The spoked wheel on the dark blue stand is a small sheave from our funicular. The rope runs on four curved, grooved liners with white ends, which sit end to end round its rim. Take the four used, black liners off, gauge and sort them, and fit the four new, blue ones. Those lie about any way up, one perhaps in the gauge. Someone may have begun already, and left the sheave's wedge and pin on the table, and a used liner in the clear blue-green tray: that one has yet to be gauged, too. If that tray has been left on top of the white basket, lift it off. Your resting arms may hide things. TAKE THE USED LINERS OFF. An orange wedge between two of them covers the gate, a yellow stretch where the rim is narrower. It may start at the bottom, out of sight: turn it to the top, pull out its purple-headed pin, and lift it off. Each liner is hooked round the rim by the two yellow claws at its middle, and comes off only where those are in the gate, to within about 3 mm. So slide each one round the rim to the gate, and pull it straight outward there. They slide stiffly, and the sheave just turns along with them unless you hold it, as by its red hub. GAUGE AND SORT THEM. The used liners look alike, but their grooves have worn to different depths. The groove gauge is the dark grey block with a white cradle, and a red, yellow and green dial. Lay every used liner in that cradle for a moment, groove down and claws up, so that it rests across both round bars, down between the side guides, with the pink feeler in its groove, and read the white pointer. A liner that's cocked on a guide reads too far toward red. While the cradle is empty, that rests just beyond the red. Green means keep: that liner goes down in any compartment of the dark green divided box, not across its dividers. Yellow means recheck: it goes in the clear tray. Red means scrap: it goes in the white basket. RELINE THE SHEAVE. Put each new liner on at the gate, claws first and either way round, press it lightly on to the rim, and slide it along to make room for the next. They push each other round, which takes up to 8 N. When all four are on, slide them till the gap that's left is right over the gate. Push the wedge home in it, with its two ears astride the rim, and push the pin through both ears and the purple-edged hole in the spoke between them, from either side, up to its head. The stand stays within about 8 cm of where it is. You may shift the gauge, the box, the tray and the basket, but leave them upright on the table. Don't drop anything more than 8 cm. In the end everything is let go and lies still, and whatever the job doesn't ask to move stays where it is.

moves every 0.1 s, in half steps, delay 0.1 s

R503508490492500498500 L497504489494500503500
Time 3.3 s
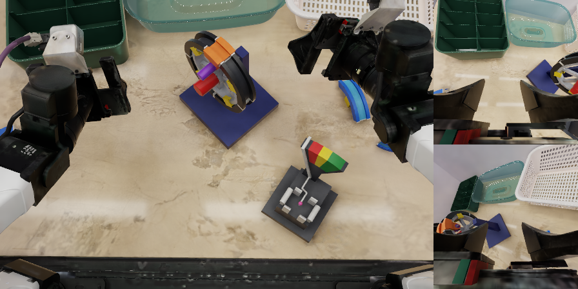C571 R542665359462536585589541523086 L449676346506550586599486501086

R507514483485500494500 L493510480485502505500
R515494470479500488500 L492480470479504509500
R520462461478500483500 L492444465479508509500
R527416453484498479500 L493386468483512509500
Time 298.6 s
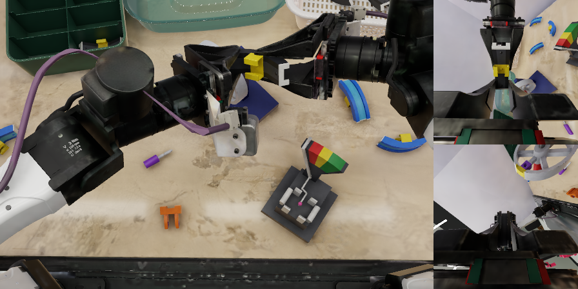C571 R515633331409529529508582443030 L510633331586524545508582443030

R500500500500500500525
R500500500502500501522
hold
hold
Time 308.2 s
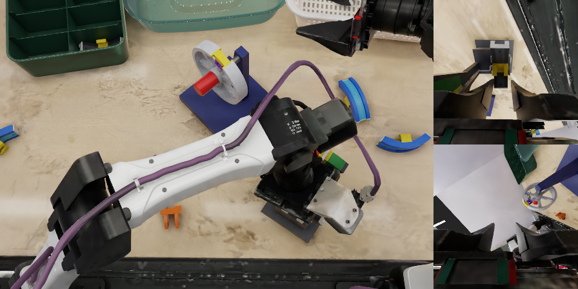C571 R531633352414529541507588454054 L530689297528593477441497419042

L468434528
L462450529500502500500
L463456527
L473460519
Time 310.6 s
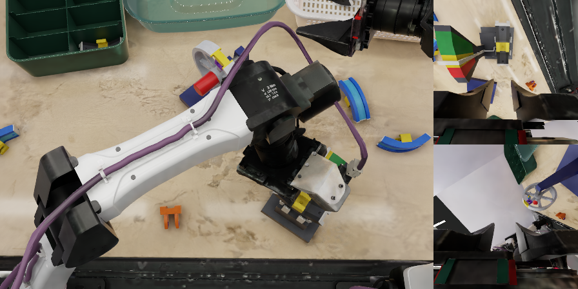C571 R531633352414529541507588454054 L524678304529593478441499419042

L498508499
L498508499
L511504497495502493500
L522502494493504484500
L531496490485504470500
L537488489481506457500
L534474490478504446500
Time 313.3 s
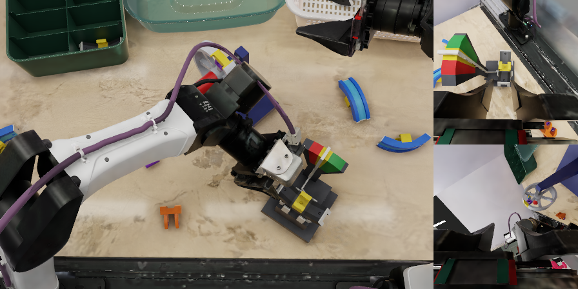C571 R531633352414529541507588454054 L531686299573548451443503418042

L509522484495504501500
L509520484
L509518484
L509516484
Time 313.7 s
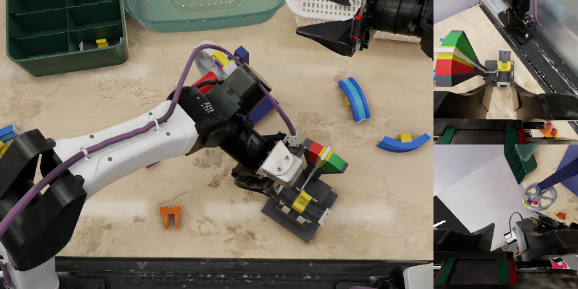C571 R531633352414529541507588454054 L531687299573548450442503418042

L508516486
L508516486
L507514488
L505508491
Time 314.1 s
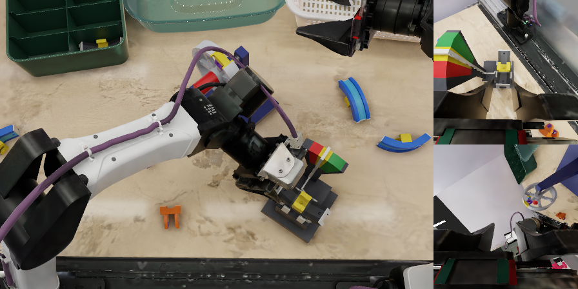C571 R531633352414529541507588454054 L531688298572548449441502419042

L502500497
hold
hold
hold
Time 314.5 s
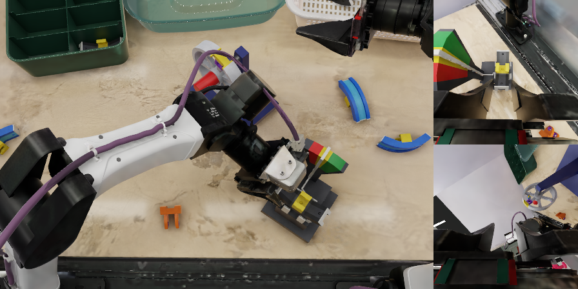C571 R531633352414529541507588454054 L532689297572547448441501419042

L499498502500498500474
L499498502500498500474
L499498502502498501481
L501498503503500499486
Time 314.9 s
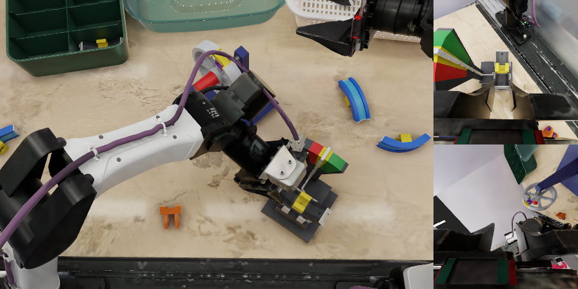C571 R531633352414529541507588454054 L532689297571547448441500419030

L501498503503500499486
L501498503503500499486
L501498503
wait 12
L497496501502500501490
L496494500499498502490
L491480495497498505490
L485468489496498507490
L485442487497498505490
L484416484498500503490
L480402482
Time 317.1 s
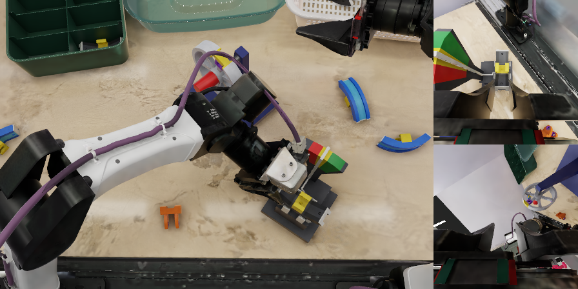C571 R531633352414529541507588453054 L531689297571549449442501419030

L480400479493500500490
L469408478488496505490
L457418475483492513490
L443398474481488512490
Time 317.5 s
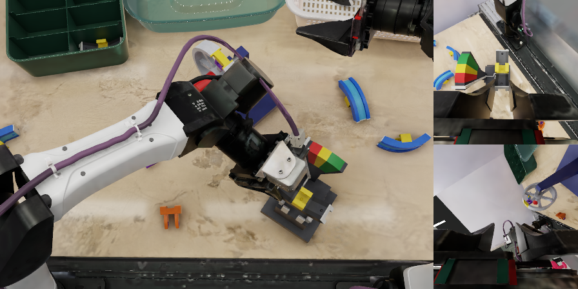C571 R531633352414529541507588453054 L529675295572549450442503419030

L437370477485484510490
L430356494488476505490
L423356513490470506490
L419376543490460506490
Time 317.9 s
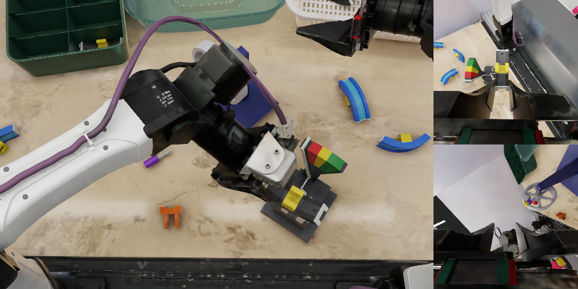C571 R531633352414529541507588453054 L522656292575548454447502415030

L422394563487454506490
L433424572486454508490
L444442574487458506490
L452454571488462505490
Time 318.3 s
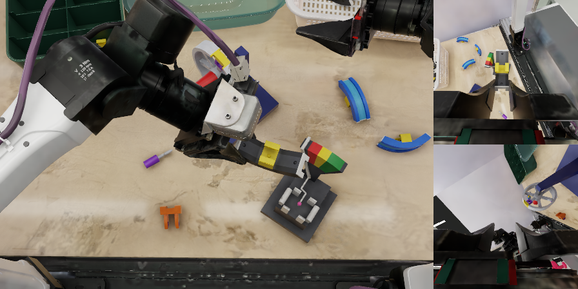C571 R531633352414529541507588453054 L512639303584546471465504406030

L464468551488470505490
L467472557489470503490
L469476565490468501490
L464472583493464500490
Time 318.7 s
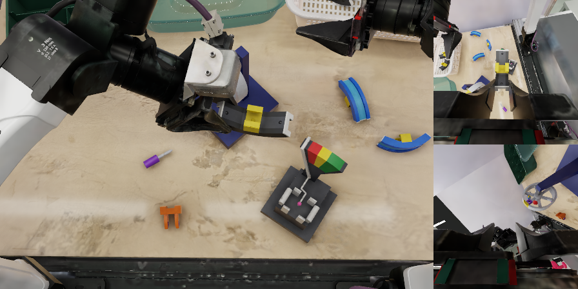C571 R531633352414529541507588453054 L506633312587546483479503402030

L471480574493470500490
L477486579494470499490
L480496586494468499490
L478496603494464499490
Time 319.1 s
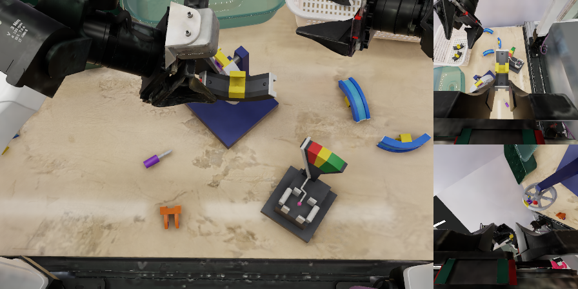C571 R531633352414529541507588453054 L501630321589546496494503400030

L481494593497468498490
L482494596498468496490
L483498597499466495490
L481500609499462495490
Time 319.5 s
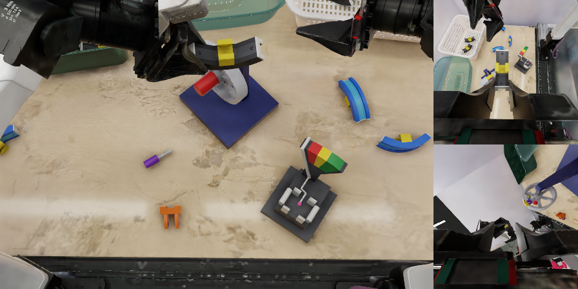C571 R531633352414529541507588453054 L498630332588546508508502400030

L483500597500468496490
L484506599500468496490
L485508602500468496490
L482510615501464494490
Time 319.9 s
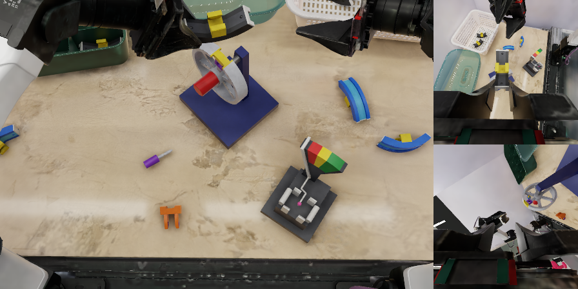C571 R531633352414529541507588453054 L495632344587546520522502402030

L485508598500470496490
L485512598501470494490
L486512600501470494490
L484516611504468493490
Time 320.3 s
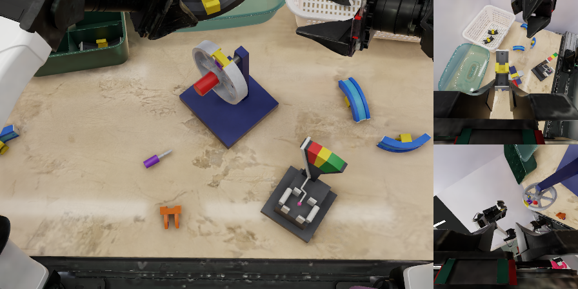C571 R531633352414529541507588453054 L494635355583546531534502406030

L485514593501472494490
L487520594501472494490
L488520597503472495490
L488524609504470493490
